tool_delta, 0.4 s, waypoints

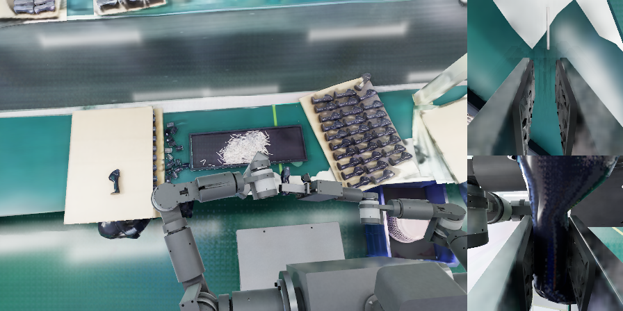R 165 945 157, -98 -19 6, -19 98 1, 17. L 50 1111 214, -9 99 5, -51 0 -86, 11. Camera 1139, 0 96 27, 100 0 0

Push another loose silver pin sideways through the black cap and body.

R500500500500500500483 L504498509500500499499
